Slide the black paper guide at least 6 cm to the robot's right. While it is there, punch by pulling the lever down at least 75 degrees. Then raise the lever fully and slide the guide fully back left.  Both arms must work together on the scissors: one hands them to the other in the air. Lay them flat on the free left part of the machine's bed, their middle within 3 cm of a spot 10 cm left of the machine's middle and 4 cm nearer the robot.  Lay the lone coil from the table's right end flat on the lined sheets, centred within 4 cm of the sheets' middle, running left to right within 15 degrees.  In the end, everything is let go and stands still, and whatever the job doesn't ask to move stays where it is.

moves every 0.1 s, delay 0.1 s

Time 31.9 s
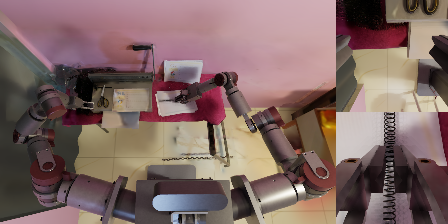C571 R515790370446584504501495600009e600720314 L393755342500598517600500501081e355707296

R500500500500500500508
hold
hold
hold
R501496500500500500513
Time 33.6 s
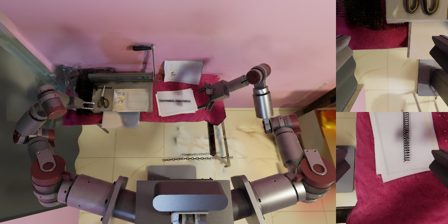C571 R542763359446584504500496600082e620724314 L393755342500598517600500501081e355707296

hold
hold
hold
hold
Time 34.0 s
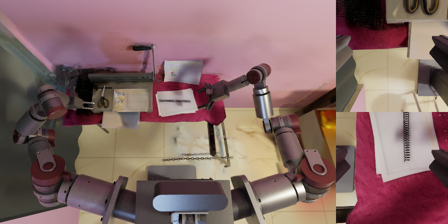C571 R542763360446584504500496600082e620724314 L393755342500598517600500501081e355707296

hold
hold
hold
hold
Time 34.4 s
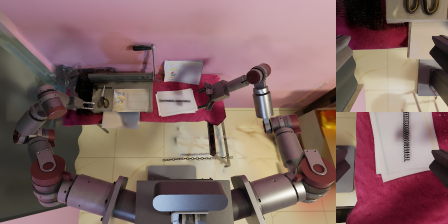C571 R542763360446584504500496600082e620724314 L393755342500598517600500501081e355707296

hold
hold
hold
hold
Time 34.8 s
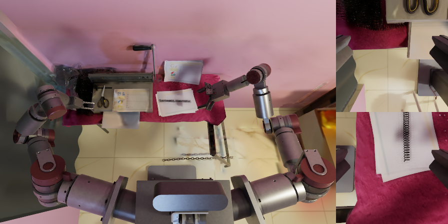C571 R542763360446584504500496600082e620724314 L393755342500598517600500501081e355707296

done
